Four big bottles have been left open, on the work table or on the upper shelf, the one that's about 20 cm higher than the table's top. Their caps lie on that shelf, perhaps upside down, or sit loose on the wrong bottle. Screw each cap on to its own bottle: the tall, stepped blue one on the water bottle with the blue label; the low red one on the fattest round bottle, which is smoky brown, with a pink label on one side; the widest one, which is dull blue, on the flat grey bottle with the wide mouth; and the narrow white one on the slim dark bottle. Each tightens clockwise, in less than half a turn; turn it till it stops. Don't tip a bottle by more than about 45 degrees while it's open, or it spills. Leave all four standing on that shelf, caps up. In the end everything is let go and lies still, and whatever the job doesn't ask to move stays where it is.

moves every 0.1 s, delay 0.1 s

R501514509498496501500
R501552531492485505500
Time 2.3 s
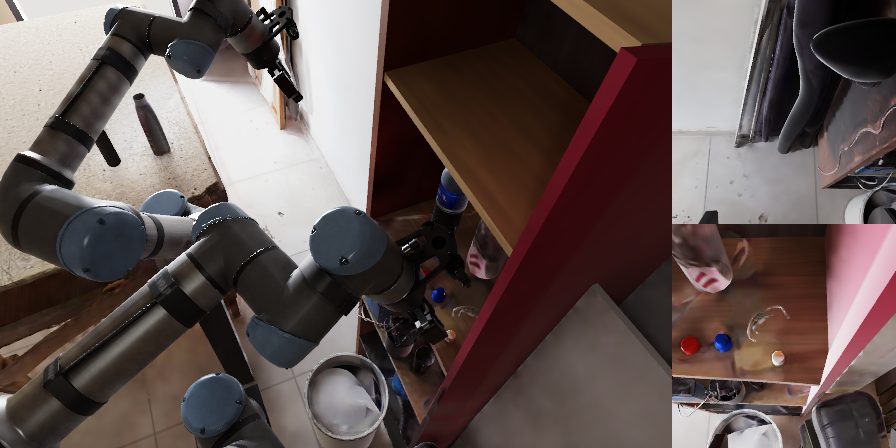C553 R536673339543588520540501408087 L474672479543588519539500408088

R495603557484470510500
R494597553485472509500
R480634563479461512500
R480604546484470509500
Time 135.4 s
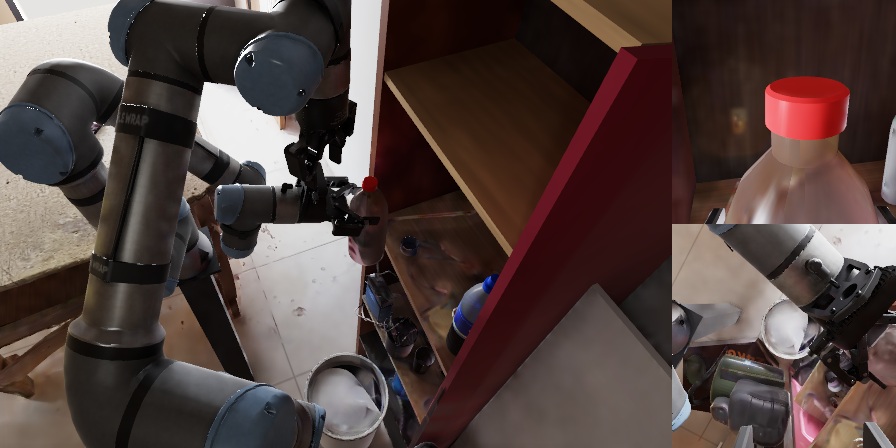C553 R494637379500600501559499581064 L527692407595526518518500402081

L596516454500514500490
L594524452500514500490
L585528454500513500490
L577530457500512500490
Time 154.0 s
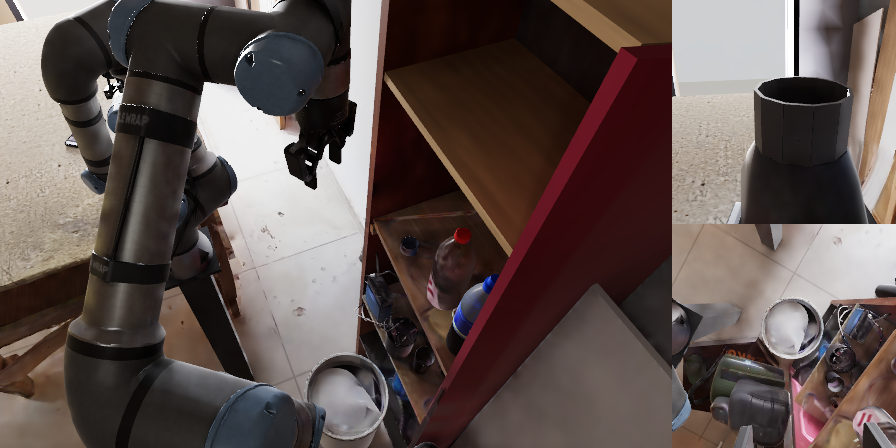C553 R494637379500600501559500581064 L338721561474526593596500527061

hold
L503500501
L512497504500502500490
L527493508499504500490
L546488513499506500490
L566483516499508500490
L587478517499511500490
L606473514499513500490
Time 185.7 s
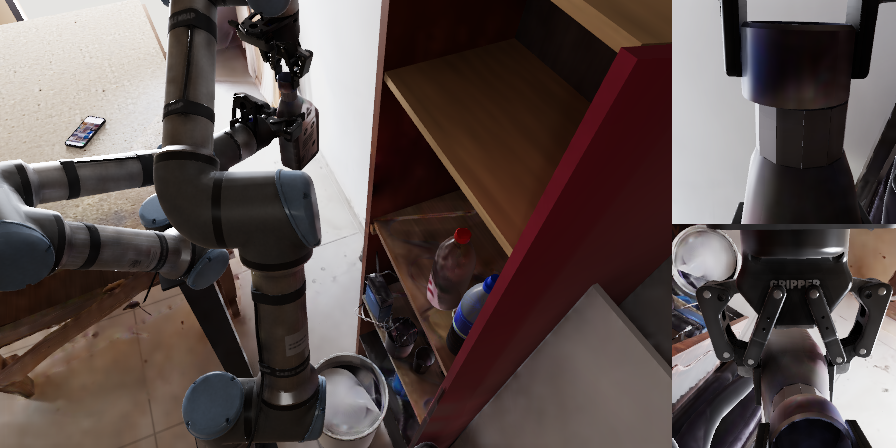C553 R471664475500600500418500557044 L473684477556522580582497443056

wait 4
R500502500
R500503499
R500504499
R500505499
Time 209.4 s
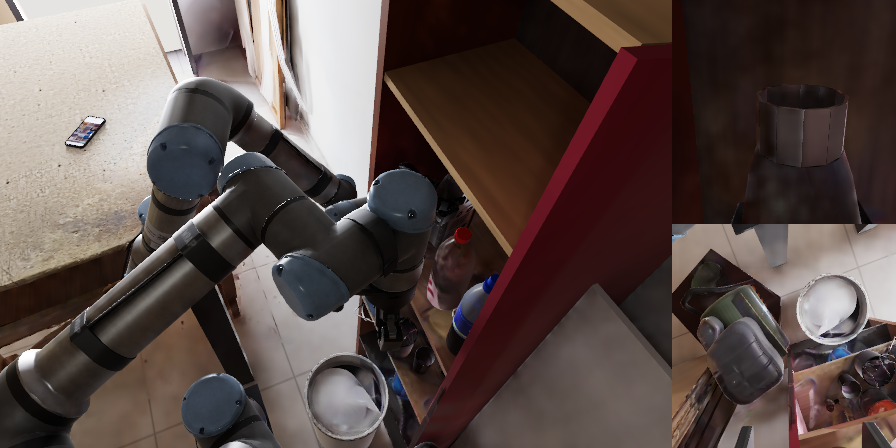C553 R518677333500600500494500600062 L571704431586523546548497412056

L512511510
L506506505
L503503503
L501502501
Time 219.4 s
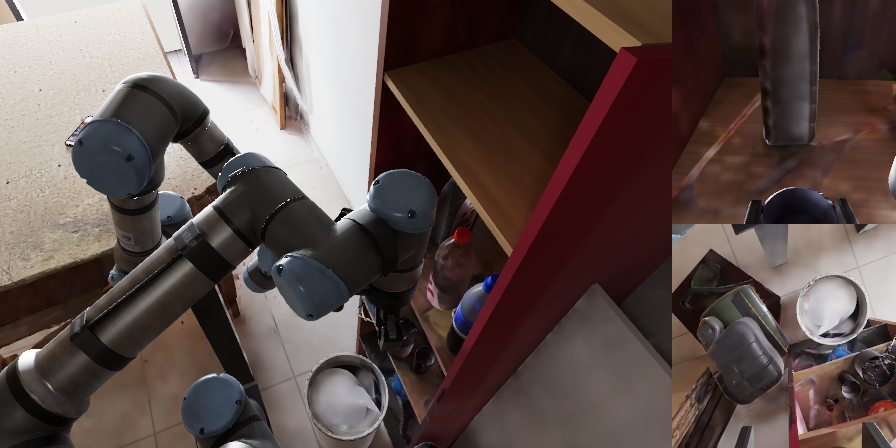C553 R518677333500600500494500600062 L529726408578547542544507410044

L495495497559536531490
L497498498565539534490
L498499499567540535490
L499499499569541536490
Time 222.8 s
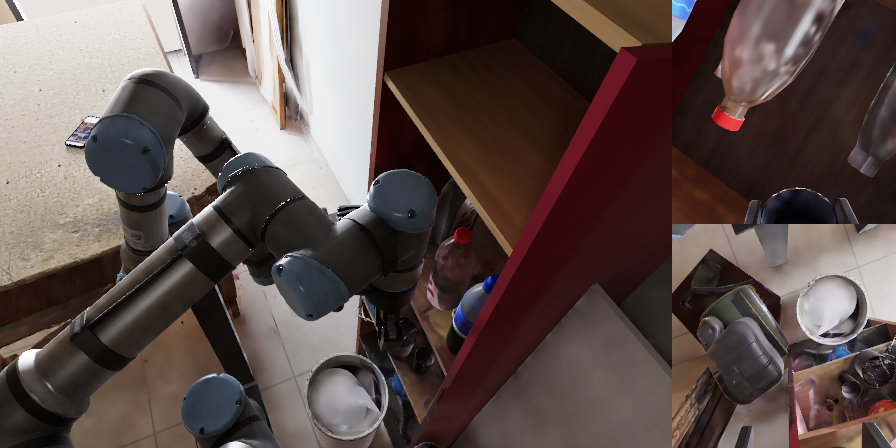C553 R518677333500600500494500600062 L524685400598487511496543590044

L450440484540502470490
L452451485535499473490
L459462487529498478490
L469473490521498483490
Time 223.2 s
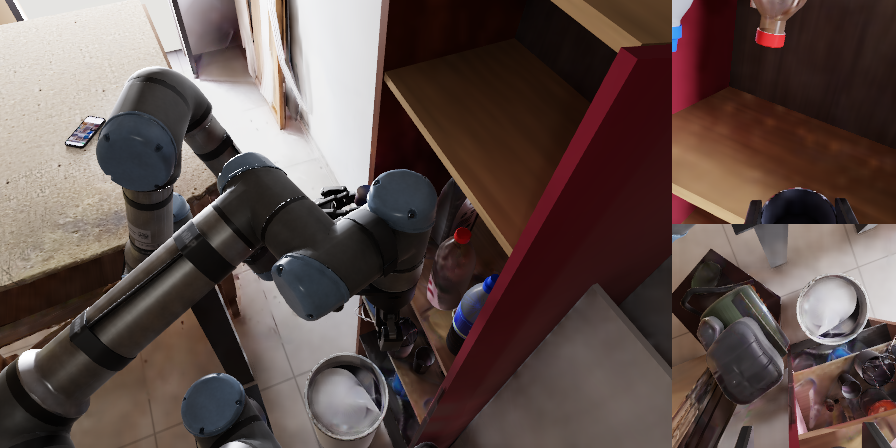C553 R518677333500600500494500600062 L512671396592461501504512599044

L480483494514498489490
L488491497508499494490
L494495499504499497490
L497498499
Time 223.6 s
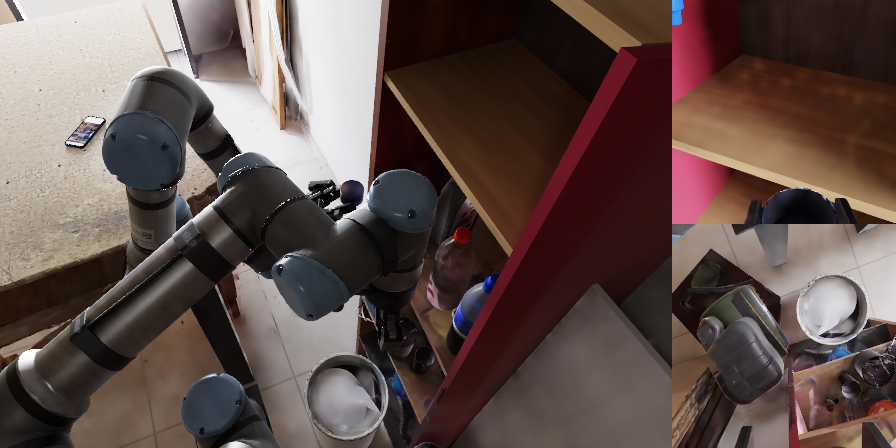C553 R518677333500600500494500600062 L507667394589454497503501600044

hold
hold
hold
hold
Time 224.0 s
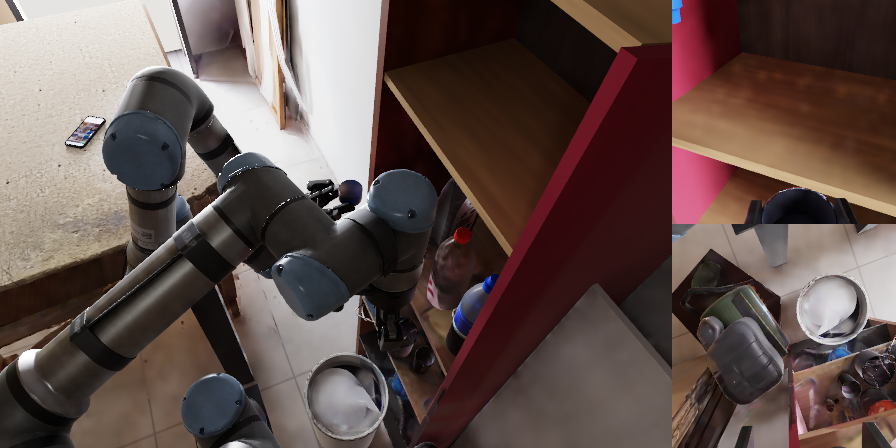C553 R518677333500600500494500600062 L507667394588453497503500600044

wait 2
R501499503500498500500
R502496511500492500500
R504491524500482500500
R505485540500471500500
R504480556500460500500
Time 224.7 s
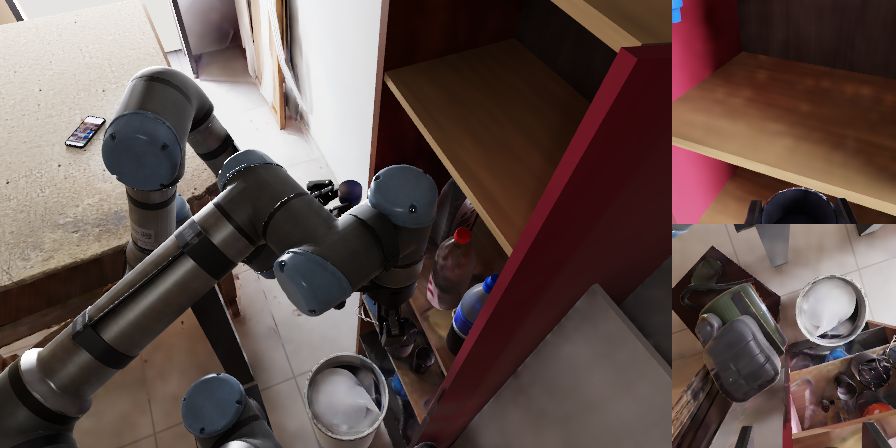C553 R518676336500600500486500599062 L507667394588453497503500600044

R502476571500450500500
R497473583500443500500
R492472593500437500500
R485471598500434500500
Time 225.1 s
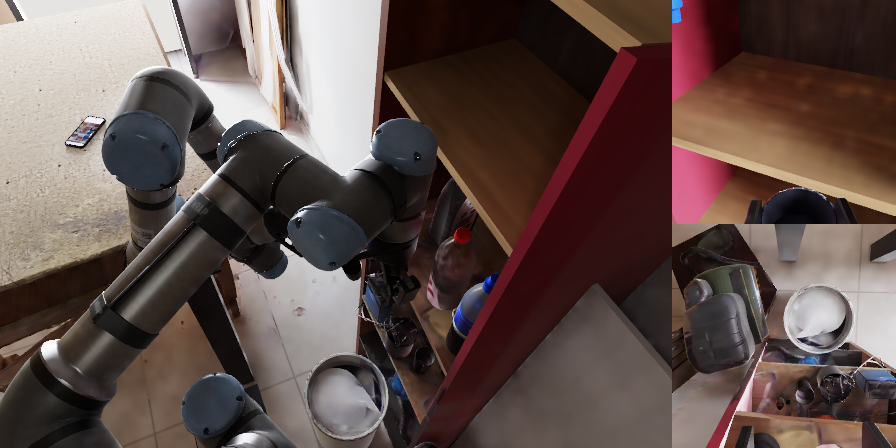C553 R519670353500600500446500584062 L507667394588453497503500600044

R478472600500433500500
R473474598500434500500
R469477592500438500500
R468480581500445500500
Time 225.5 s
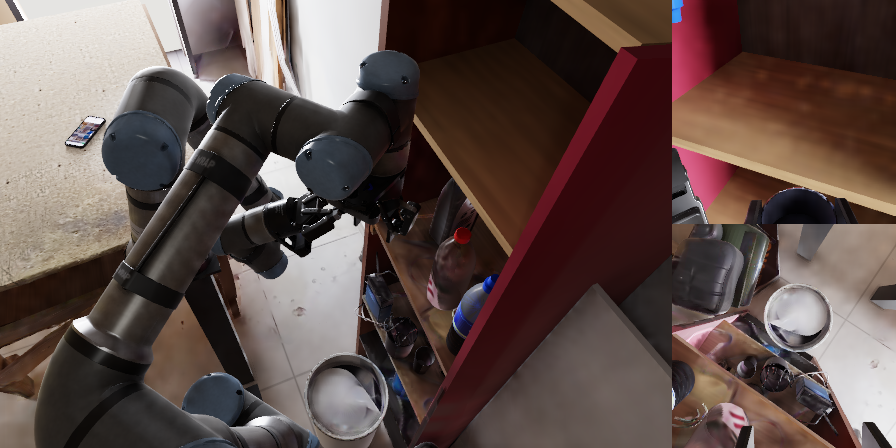C553 R514663377500600500410500543062 L507667394588453497503500600044

R470484567500454500500
R475488550500466500500
R483493532500478500500
R489496519500487500500
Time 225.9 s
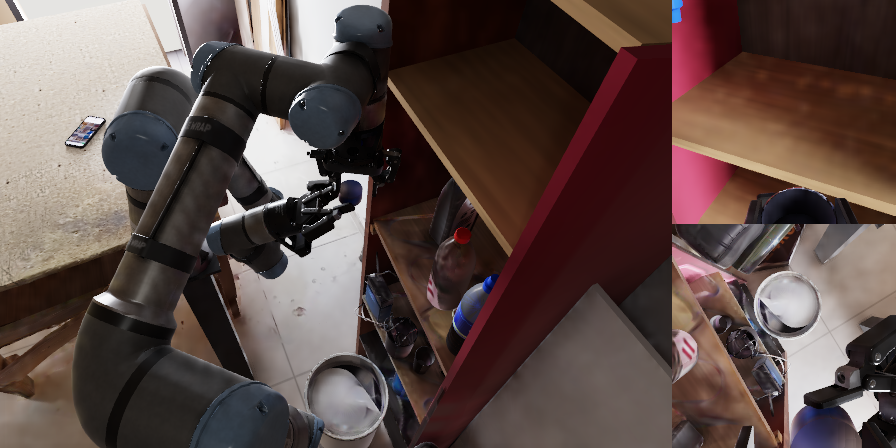C553 R507660392500600500400500509062 L507667394588453497503500600044

R494498510500494500500
R497499505500497500500
R499499503
hold
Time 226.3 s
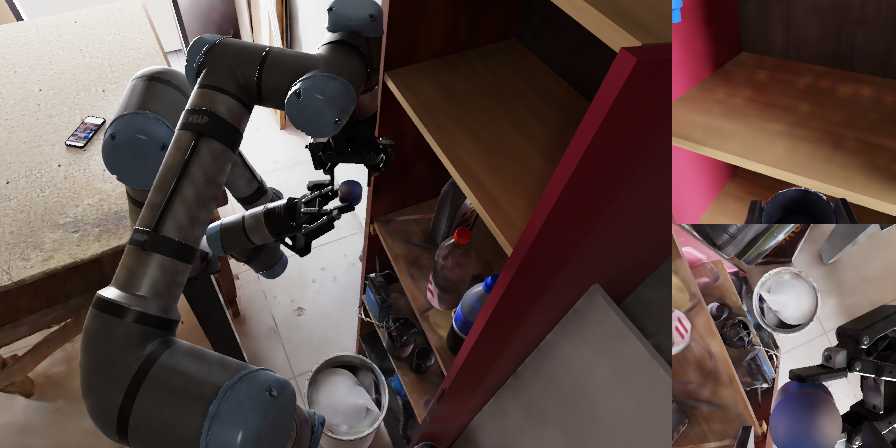C553 R505659394500600500400500504062 L507667394588453497503500600044

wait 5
R500503499
R500506498
R500509498
R500510498
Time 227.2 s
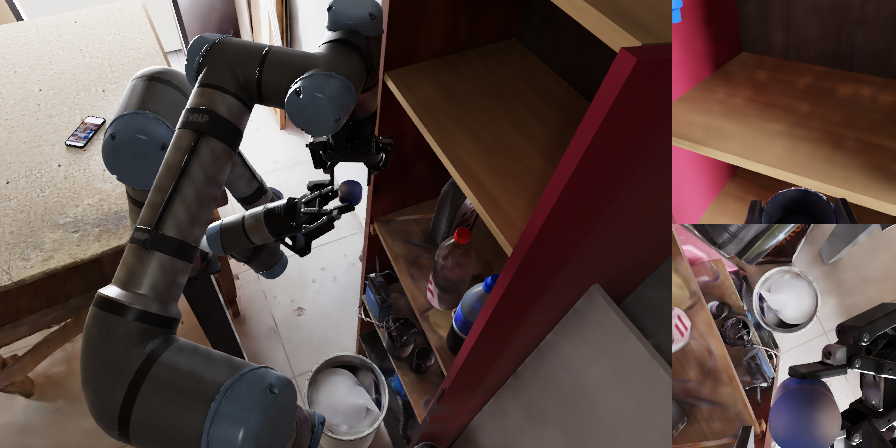C553 R505660394500600500400500503062 L507667394588453497503500600044

R500510498
R500510498
R500508498
R500508498
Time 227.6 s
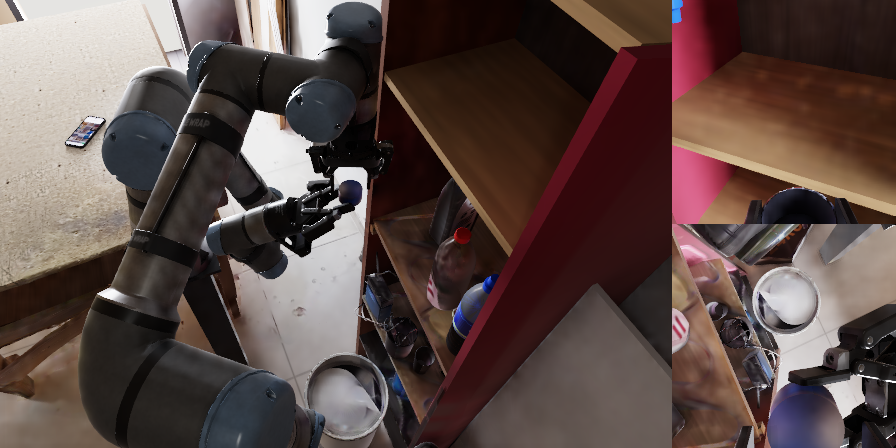C553 R505662394500600500400500503062 L507667394588453497503500600044

R500507498
R501506498
R501506499
R501505499
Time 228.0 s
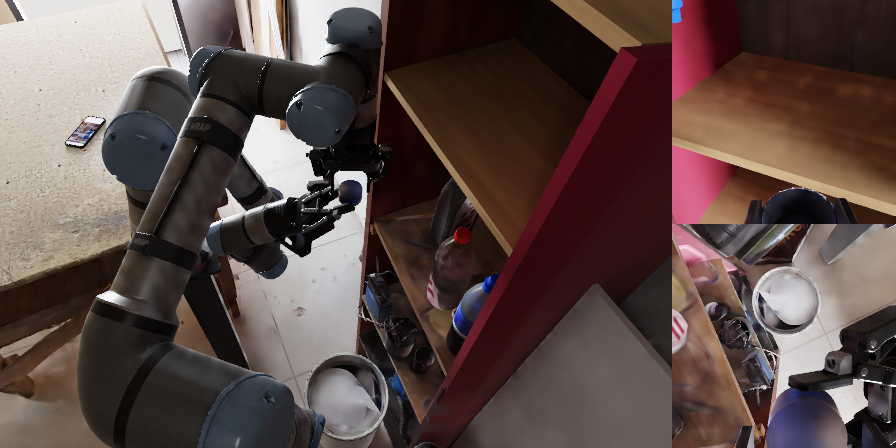C553 R505664394500600500400500503062 L507667394588453497503500600044

R500505499
R500505499
R500505499
R500505499
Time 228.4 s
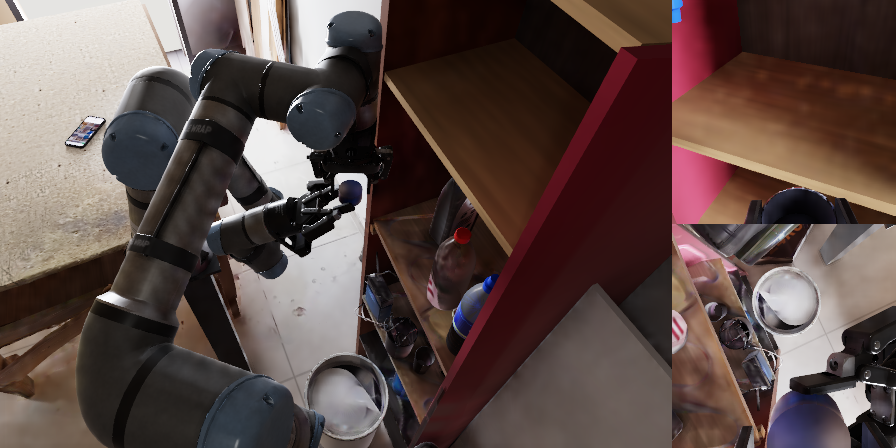C553 R506665394500600500400500503062 L507667394588453497503500600044

R500505499
R500505498
R500504498
R500504498
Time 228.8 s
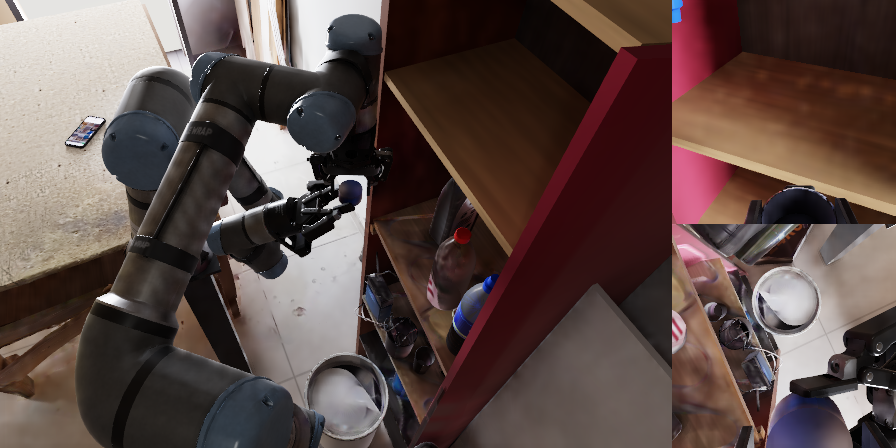C553 R506666394500600500400500503062 L507667394588453497503500600044

R500504499
R500504499
R500503499500500500460
R500502499500500500460
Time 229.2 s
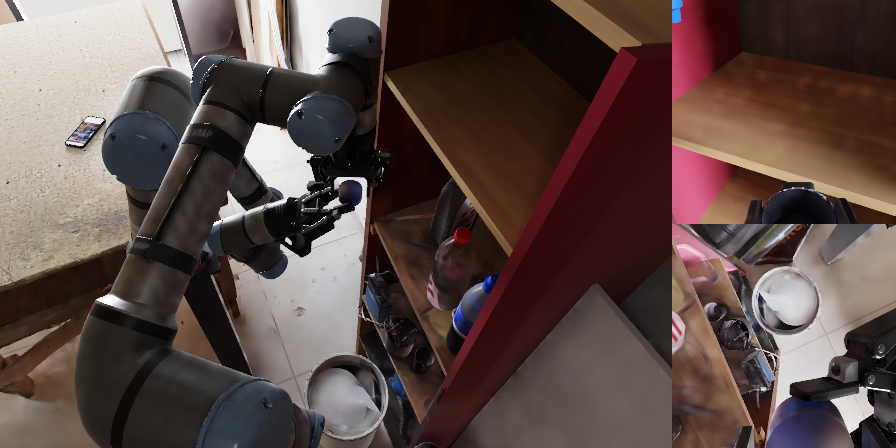C553 R506667394500600500400500503062 L507667394588453497503500600044

R500501499500500500460
hold
R500501499500500500460
R500501499500500500460
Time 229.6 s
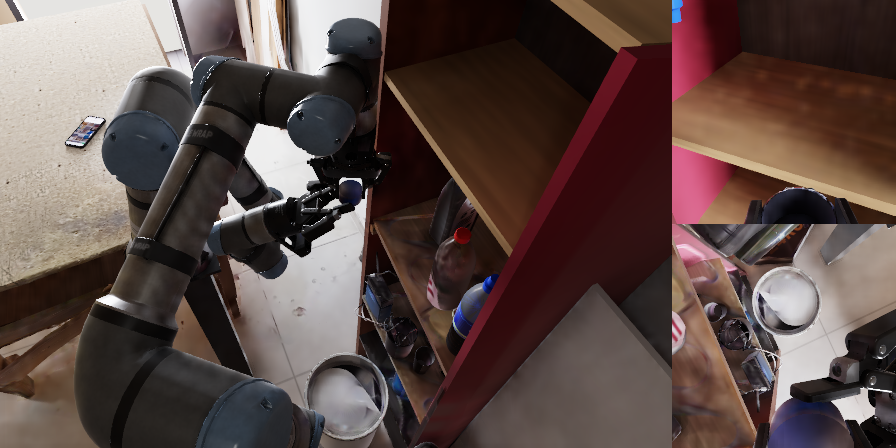C553 R506667394500600500400500503045 L507667394588453497503500600044

R500501499500500501460
R500501499500500501460
hold
hold
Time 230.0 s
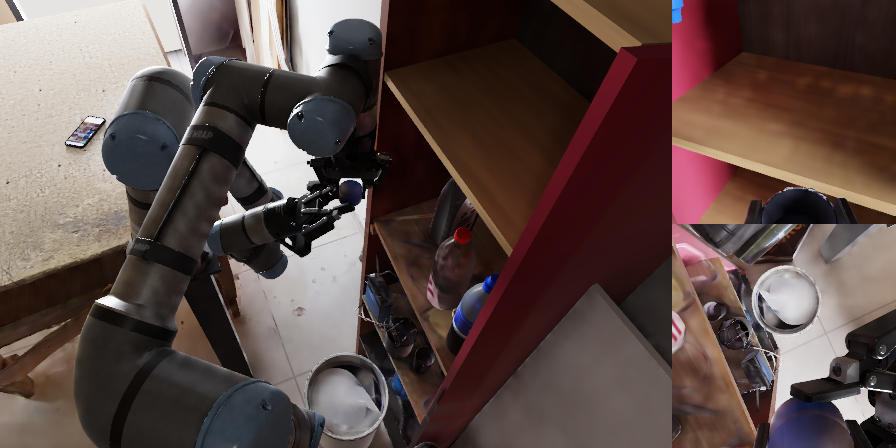C553 R506667394500600500400500503045 L507667394588453497503500600044

hold
hold
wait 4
L500500501500500500540
L500499501500500500540
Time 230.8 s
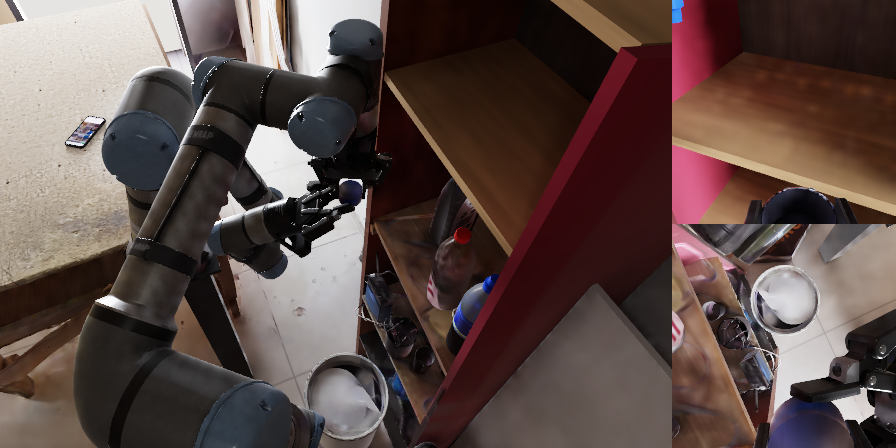C553 R506667394500600501400500503045 L507667394588453497503500600044

L500499501500500500540
L500499501500500500540
L500500500500500500536
L500500500500500500519
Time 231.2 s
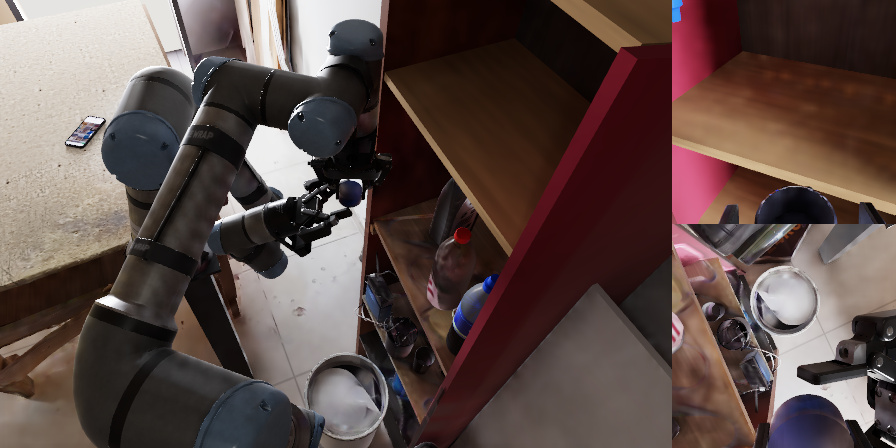C553 R506667393500600500400500503045 L507666394588453497503500600083

L500500500500500500505
hold
hold
hold
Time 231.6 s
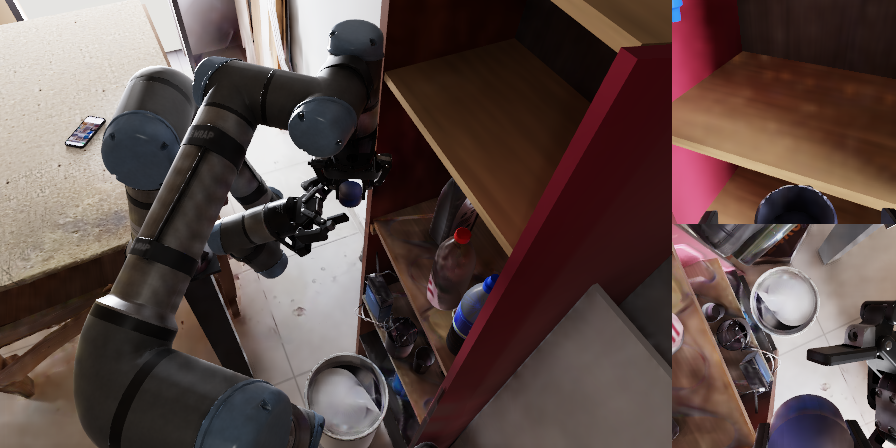C553 R506667393499600500400499503045 L507666394588453497503500600088

R500491500
R500483501
R495467506
R491454511
R480446523
R472443533
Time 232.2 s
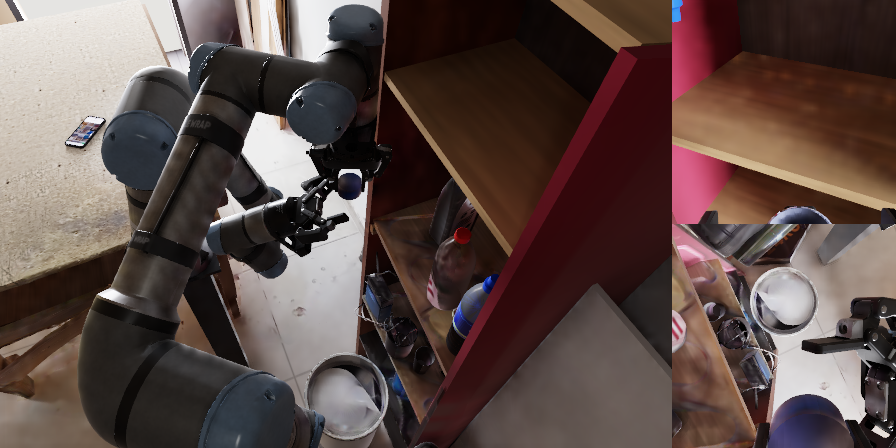C553 R504657396499600500400499503045 L507666394588453497503500600088

R465444541
R461446545
R465454540
R470463534
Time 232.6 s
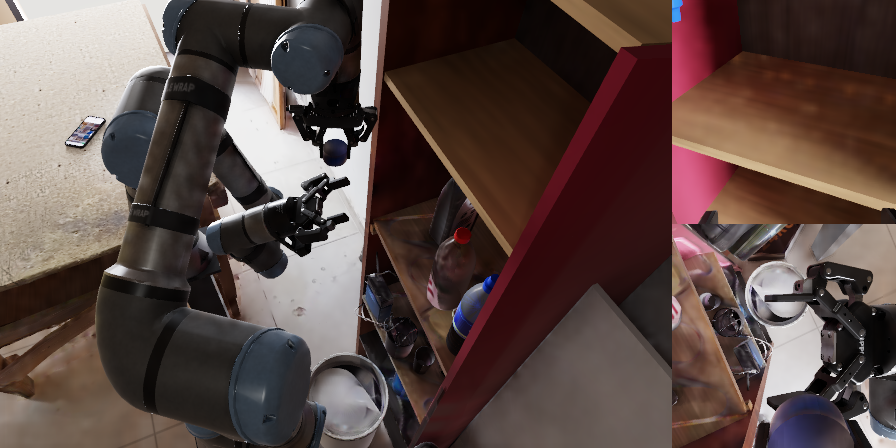C553 R496646405499600500400499503045 L507666394588453497503500600088

R479475523500520499490
R487484515500539499490
R493491508500558499490
R496495504500570500490
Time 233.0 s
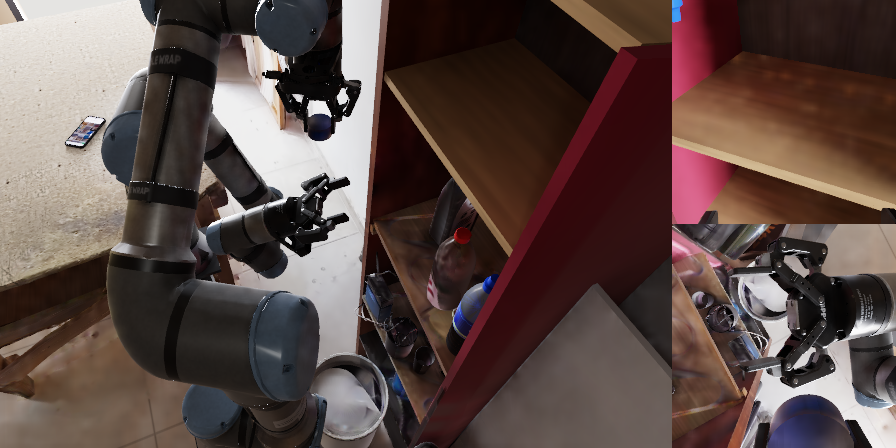C553 R491640410500600500402500522045 L507666394588453497503500600088

R498498502500576500490
R499499501500579500490
R499499501500580500490
R499499500500581500490
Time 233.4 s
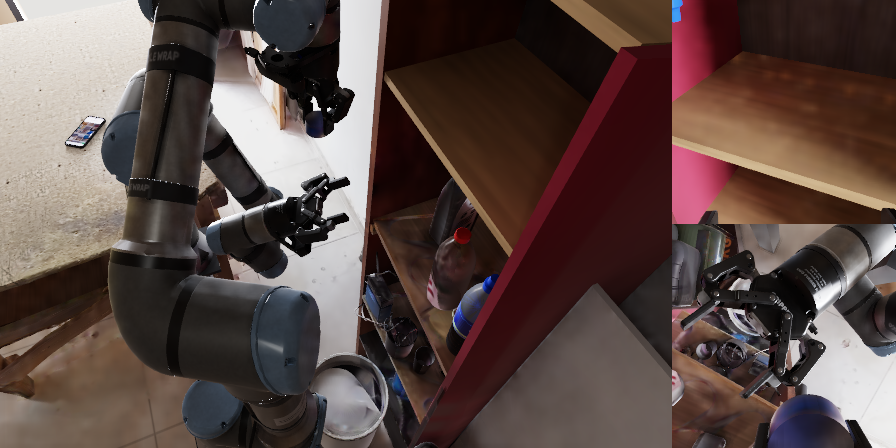C553 R491640411500600500442500581045 L507666394588453497503500600088

R499499500500562500490
R499499500500542500490
R500499500500524500490
R500499500500512500490
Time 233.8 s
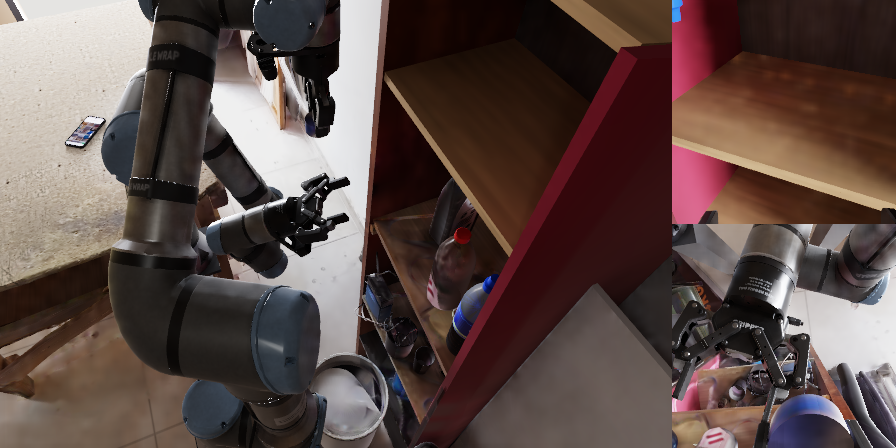C553 R491640411500600500480500598045 L507666394588453497503500600088

R500499500500505500490
hold
hold
L500500500480511501500
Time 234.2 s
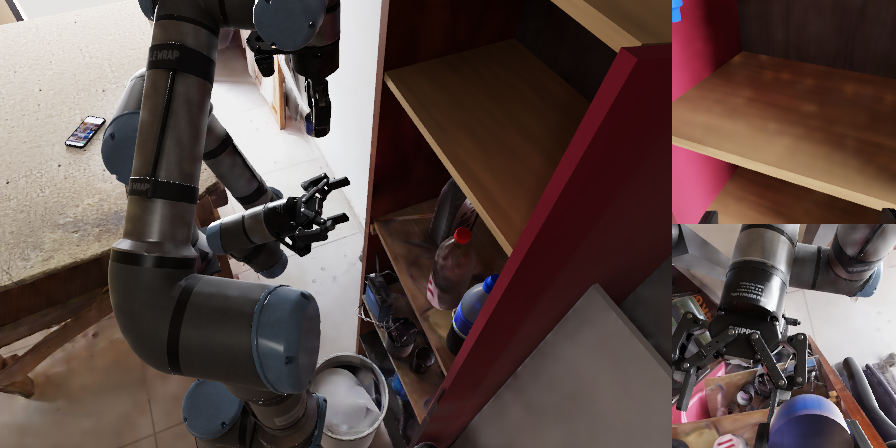C553 R491640411500600500483500599045 L507666394588453497503500600088

L500500500460521502500
L500500500442531502500
L500501500429538503500
L500501500423541503500
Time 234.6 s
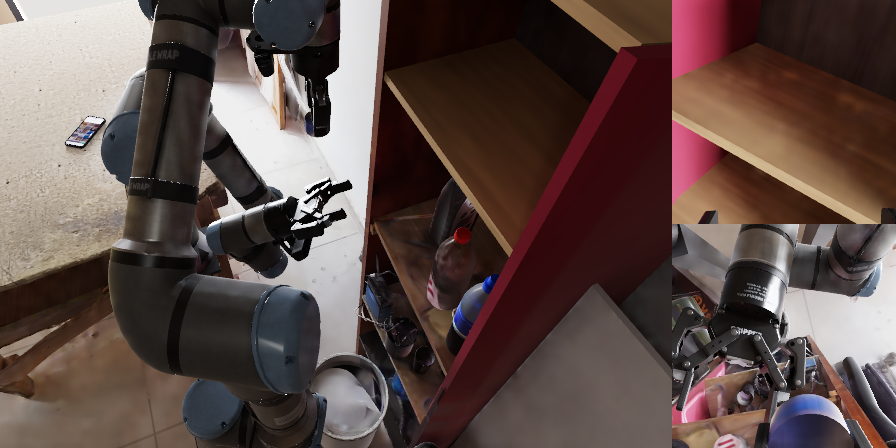C553 R491639411500600500483500599045 L507666394588453497520533592088

L500501500420543503500
L500501500418544503500
L500501500416545503500
L500501500414546504500
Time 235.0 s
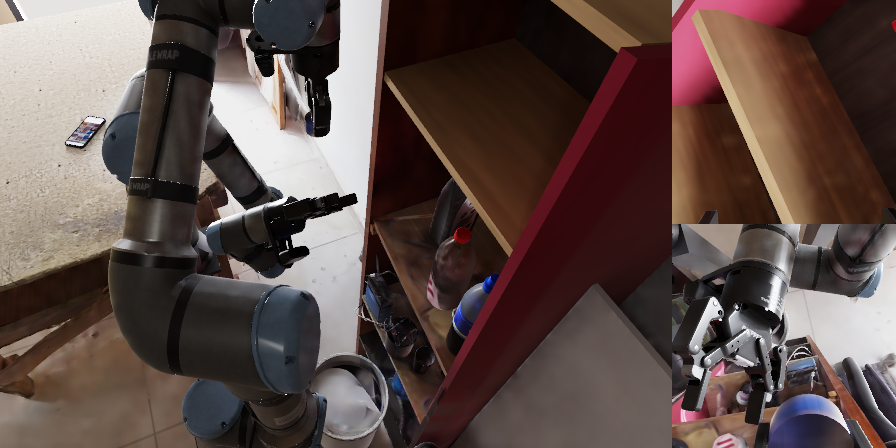C553 R491639411500600500482500598045 L507666394588453497543578545088

L500500500412547504500
L500500500410548504500
L501500500408549504500
L500500500425539503500
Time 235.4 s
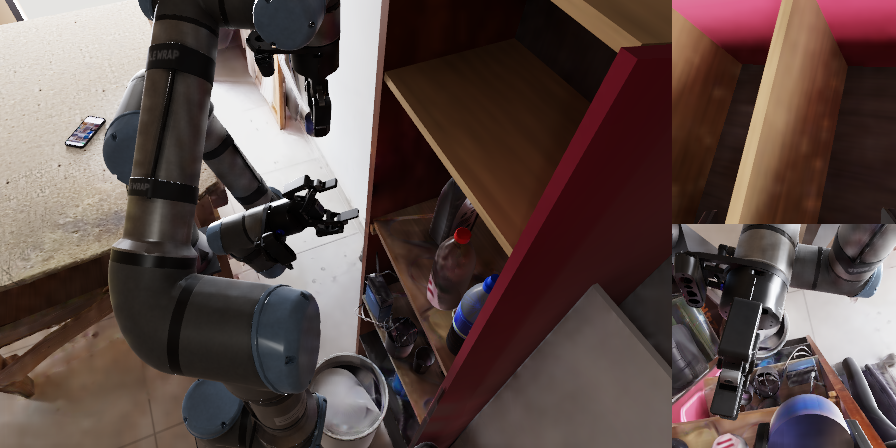C553 R491639411500600500482500598045 L507666394588453497545586476088

L500500500443530502500
L500500500461520502500
L500500500478512501500
L500501500489506500500
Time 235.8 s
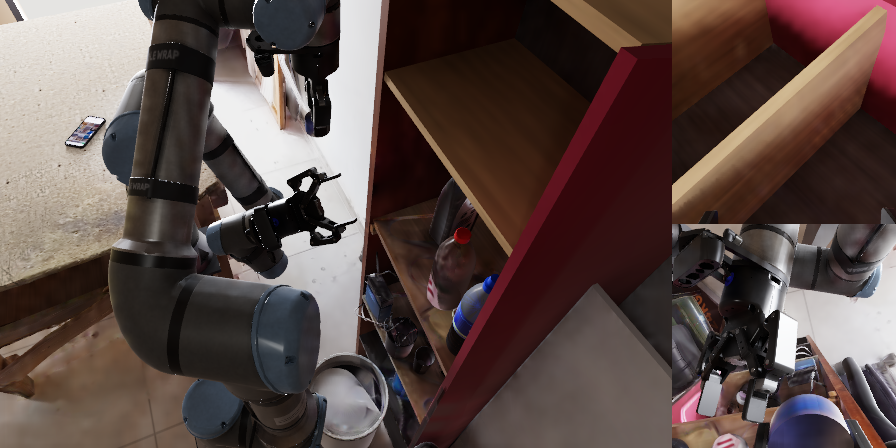C553 R491639411500600500483500598045 L507666394588453498533565432088

L500500500495503500500
hold
hold
hold
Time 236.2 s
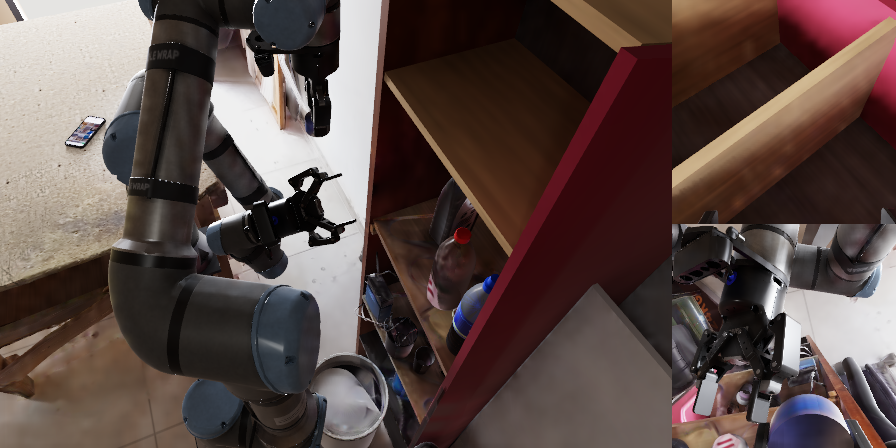C553 R491639411500600500483500598045 L507666394588453497531562428088

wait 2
L504502501500499501500
L514507505496500505500
L529515512489500509500
L546524520481499515500
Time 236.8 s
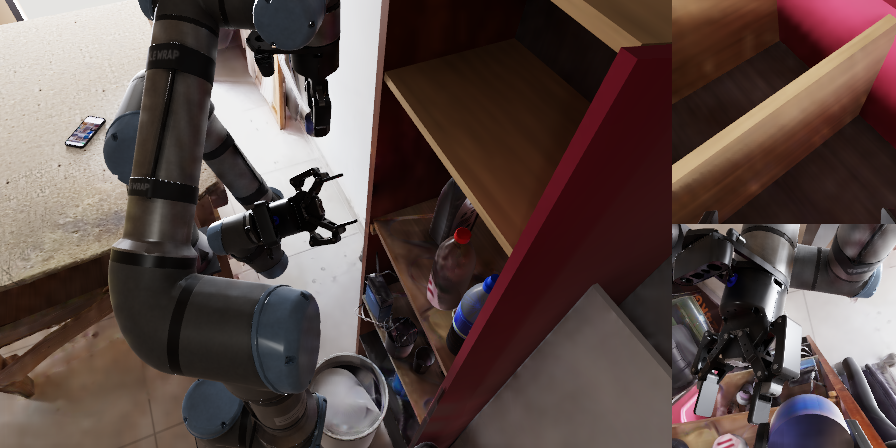C553 R491640411500600500483500598045 L509667395589455498529561427088

L562535528474498520500
L573546535468496524500
L580556540463494527500
L581564543460490528500
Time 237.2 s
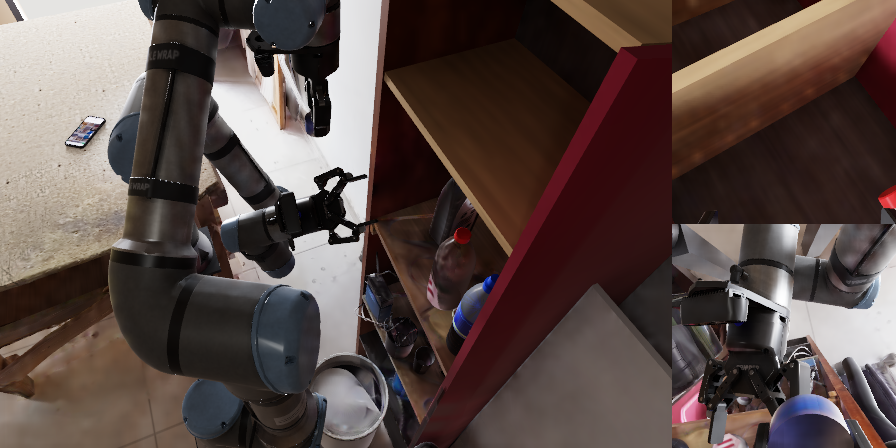C553 R491640411500600500483500598045 L524676402596472508521548415088

L578569546459487528500
L571571546459484527500
L562570545462481525500
L552565542466480522500
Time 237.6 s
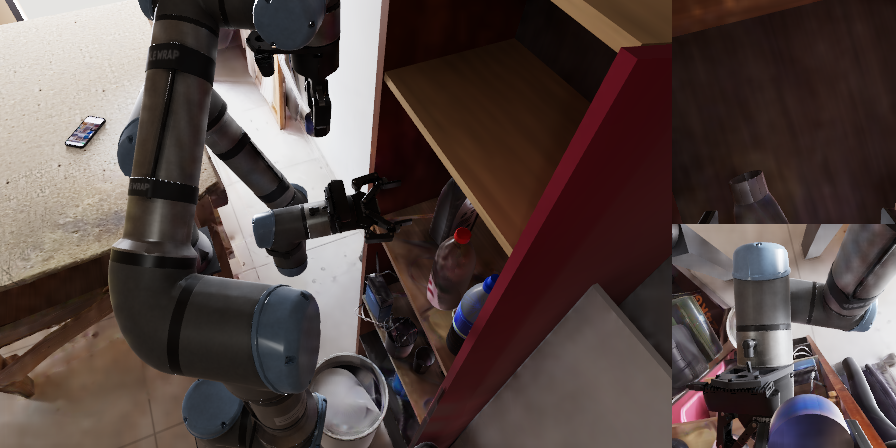C553 R491640411500600500483500598045 L543693413597500523523522405088

L541557537471481519500
L530547530477483515500
L520534522483487511500
L512522515489491507500
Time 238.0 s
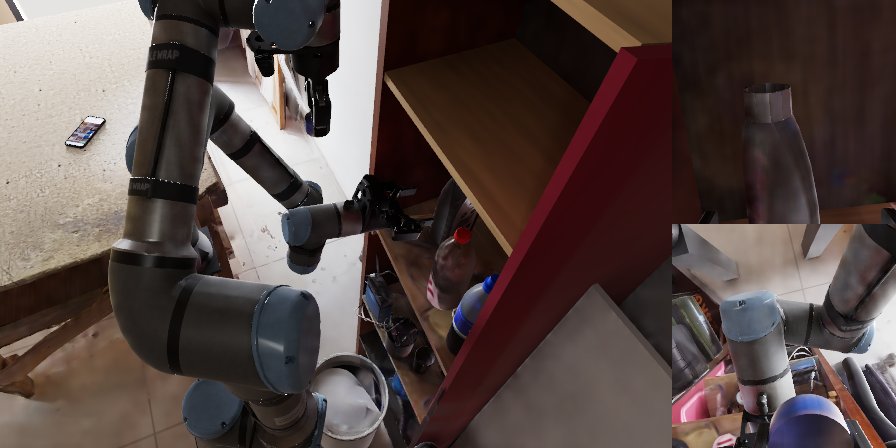C553 R491640411500600500483500598045 L552707422591523536536503407088

L507513509494495504500
L504506505497497502500
L502503502
hold
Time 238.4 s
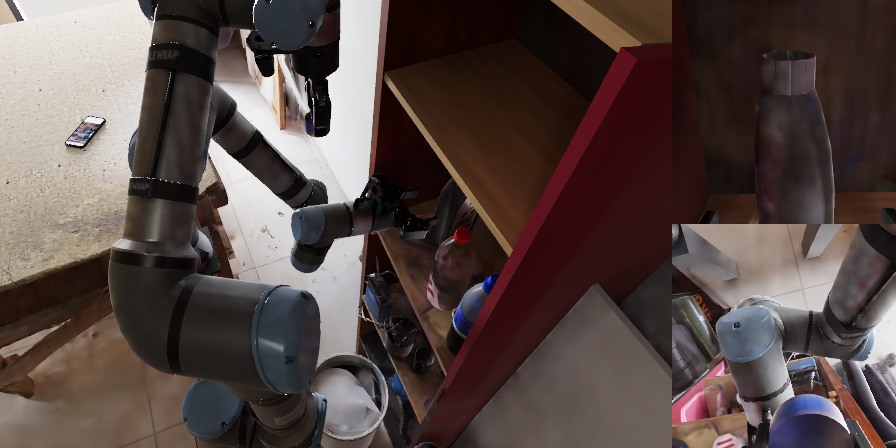C553 R491640411500600500483500598045 L554709424589526538539500408088

hold
hold
hold
hold
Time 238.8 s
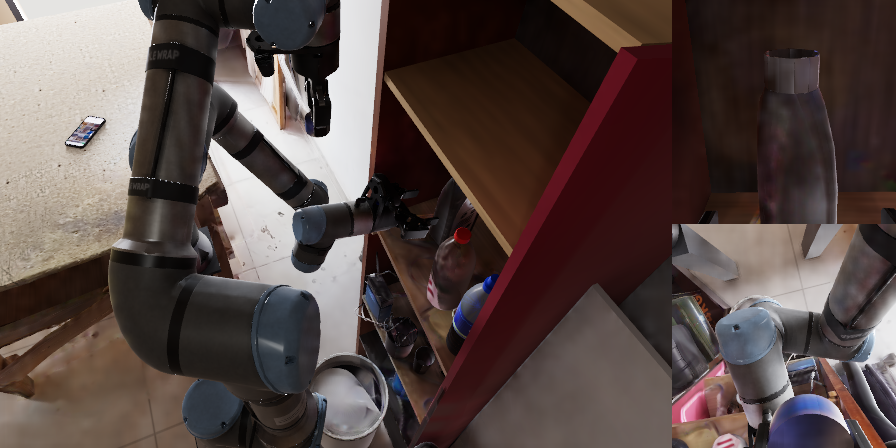C553 R491640411500600500483500598045 L554709424589526538540500408088

hold
L506499502
L511499504
L516499507
L518499508
L520500509
L521500510
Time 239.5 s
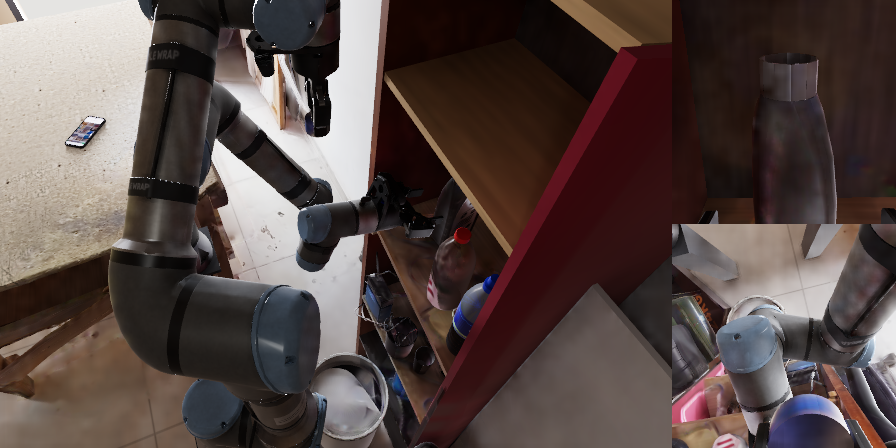C553 R491640411500600500483500598045 L558709425589526538540500408088

L522500510
L522500510
L523500511
L523500511
